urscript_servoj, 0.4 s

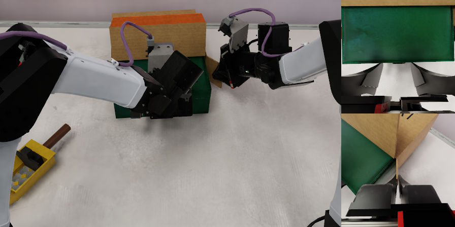R joints 11 116 63 23 -32 -17, 480 -121 56, 61 67 -42, 74 -67 0, 3. L joints -51 113 71 -10 -39 -40, 369 18 49, 79 5 -61, 8 -100 1, 82. Camera -246 -5 699, 67 0 -74, 1 -100 1
servoj([0.1984, 2.0279, 1.0965, 0.4025, -0.5589, -0.3017]) # right
rq_move(246) # right
servoj([-0.8879, 1.9804, 1.2317, -0.1661, -0.6746, -0.6963]) # left
rq_move(2) # left

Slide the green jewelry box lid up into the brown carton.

servoj([0.1987, 2.0279, 1.0966, 0.4025, -0.5578, -0.3010]) # right
rq_move(255) # right
servoj([-0.8881, 1.9875, 1.2310, -0.1632, -0.6842, -0.6931]) # left
rq_move(1) # left
